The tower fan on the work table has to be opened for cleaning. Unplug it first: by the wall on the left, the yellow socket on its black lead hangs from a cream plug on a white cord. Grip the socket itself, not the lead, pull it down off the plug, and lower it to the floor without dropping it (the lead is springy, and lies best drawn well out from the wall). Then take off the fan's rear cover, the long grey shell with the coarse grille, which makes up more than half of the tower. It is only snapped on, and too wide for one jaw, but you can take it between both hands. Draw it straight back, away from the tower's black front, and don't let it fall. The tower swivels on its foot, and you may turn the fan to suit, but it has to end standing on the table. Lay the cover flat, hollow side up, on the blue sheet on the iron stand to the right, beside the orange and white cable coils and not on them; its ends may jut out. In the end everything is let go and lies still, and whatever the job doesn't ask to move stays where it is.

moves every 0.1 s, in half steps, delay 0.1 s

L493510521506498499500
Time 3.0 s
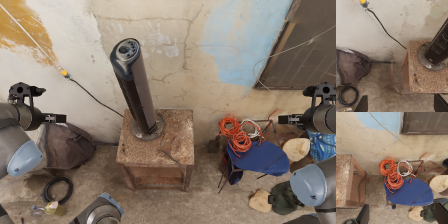C558 R605674343502588548600500498087 L397675349503588547600498498088

L485518542510498499500
L470536582522496497500
L459552616530494496500
L450564642537494493493
L444572657541492493493
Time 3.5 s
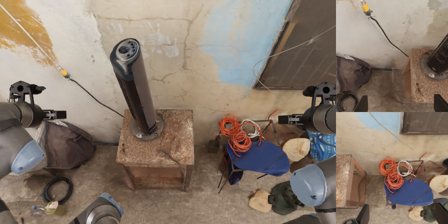C558 R605674343502588548600500498087 L393680360502583555600497500088

L442576661545492492489
L440578661545494492489
L442578657547494492490
L441578653547496490493
L441578649547496490492
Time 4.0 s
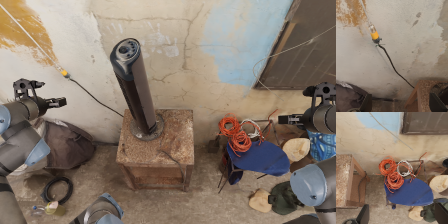C558 R605674343502588548600500498087 L383691384503568573600493502077

L442580645549496490493
L441580639549498490492
L443580634549498490494
L444580630551500489492
L444580628553500491494
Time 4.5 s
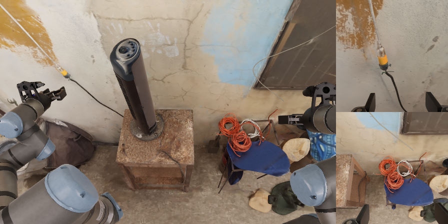C558 R605674343502588548600500498087 L373702406505547588599487502068

L454570615545502492493
L465562601540502495494
L479546571526502497500
L488530546516502498500
L495518525510500499500
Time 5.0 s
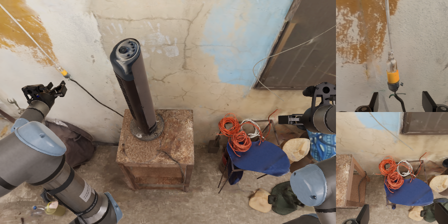C558 R605674343502588548600500498087 L367711421506527596599484498061

L498510512
L499506506
L500504502
hold
hold
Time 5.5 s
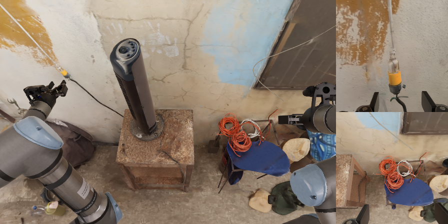C558 R605674343502588548600500498087 L367712423506525597599484498061

hold
hold
hold
L498502514498502496500
L496506529499502490500
L495512557498502486500
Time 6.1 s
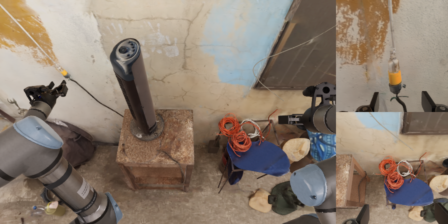C558 R605674343502588548600500498087 L367713424507525597599483498061

L494520581499500480500
L498524595500500482490
L501528605500500486490
L504524594499500490482
L505522582499500494482
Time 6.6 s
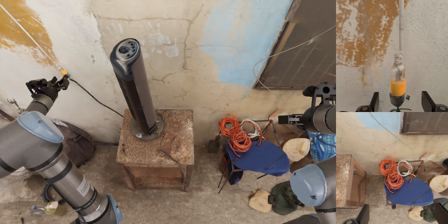C558 R605674343502588548600500498087 L366716436509525596597475497055

L503516558500500498460
L503510536500500498460
L501506520500500500460
L501504510500500500460
L501502504500500500468
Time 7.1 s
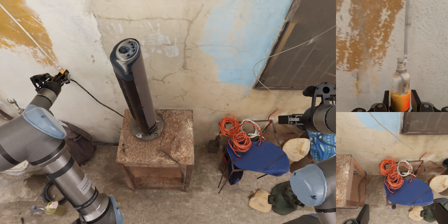C558 R605674343502588548600500498087 L367718443509525596596474498026

L500502502500500500475
L500500502500500500475
L500500500500500500475
hold
hold
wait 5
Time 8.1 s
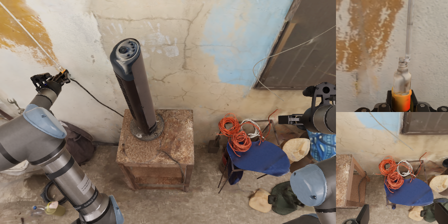C558 R605674343502588548600500498087 L367718443509525596596474498026

hold
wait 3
L502506500
L504516501
L508532501
L512550500
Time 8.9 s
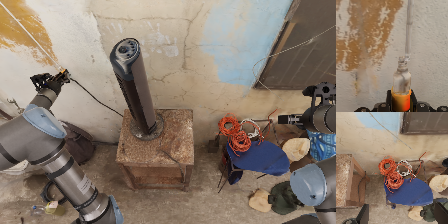C558 R605674343502588548600500498087 L367718443509525596597474497026

L517580492498498496490
L518602482495496495490
L510638464488490485490
L501668447481484478490
L492692435474478469490
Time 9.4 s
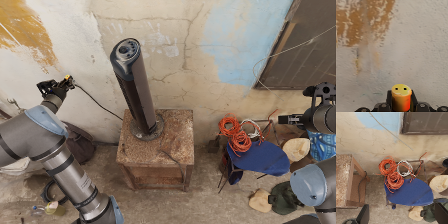C558 R605674343502588548600500498087 L369733441508527596596471501026

L482706426469472464490
L478712420465468460490
L475714417464464458490
L473714415462464458490
L473714415462462458490
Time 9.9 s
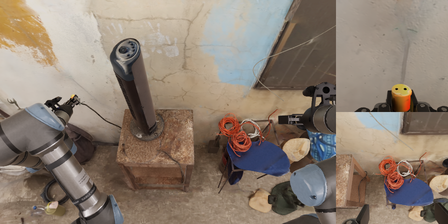C558 R605674343502588548600500498087 L366764429500543590586454521026

L473714413463462460490
L473716413463462462490
L472716411465462464490
L474716411465462466490
L474716409466462468490
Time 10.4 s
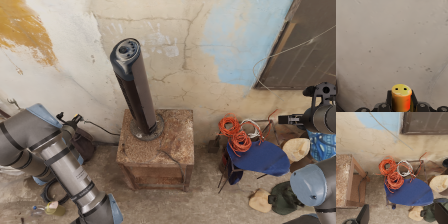C558 R605674343502588548600500498087 L362796417494560580569445547026

L474714409466462468490
L474714407468460468490
L474712407468460468490
L475712402468458470490
L477712402468458470490
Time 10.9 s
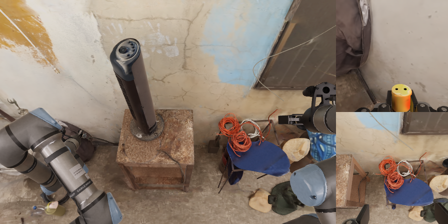C558 R605674343502588548600500498087 L358828403490574567548445568026

L479712398468456470490
L479712398468456472490
L480710396468456472490
L482710395468456474490
L484710393470456474490
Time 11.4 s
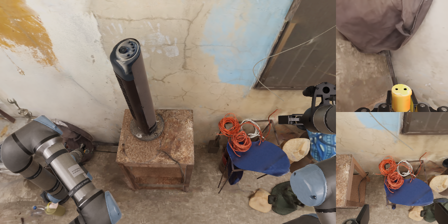C558 R605674343502588548600500498087 L354859388489585551523452585026

L484710393471456476490
L486708391471456476490
L486708391471456478490
L488708391471456478490
L488708391471454480490
